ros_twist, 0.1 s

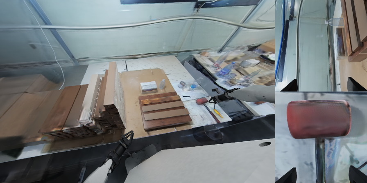R 234 -856 130, 24 -6 -97, -19 -98 1, 59. L 297 18 197, 47 -88 0, 0 0 -100, 56. Base. Head -25 52. Camera 179 26 825, 56 -26 -78, -42 -91 0

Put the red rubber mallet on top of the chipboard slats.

right_twist: {linear: {x: -0.002, y: -0.013, z: -0.127}, angular: {x: -0.05, y: -0.05, z: 0.10}}
right_gripper: {position: 0.060}
left_twist: {linear: {x: 0.000, y: 0.000, z: 0.000}, angular: {x: 0.00, y: 0.00, z: 0.00}}
left_gripper: {position: 0.056}
cmd_vel: {linear: {x: 0.000, y: 0.000}, angular: {z: 0.00}}
head: {pan: 0.00, tilt: 0.00}
